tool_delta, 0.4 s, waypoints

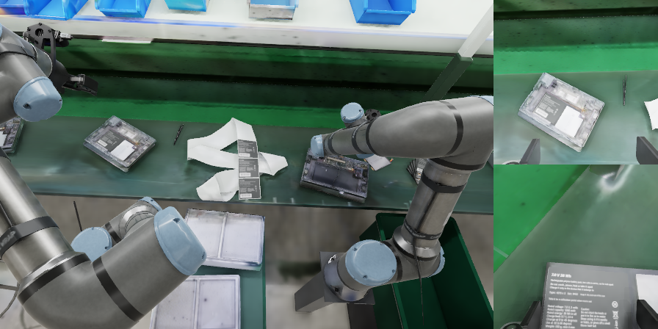R 554 965 734, 53 83 18, 48 -12 -87, 87. L -454 551 589, 0 87 49, 100 2 -5, 87. Camera 975, 2 84 54, 100 -3 0

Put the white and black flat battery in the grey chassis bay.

R509540510494499509500
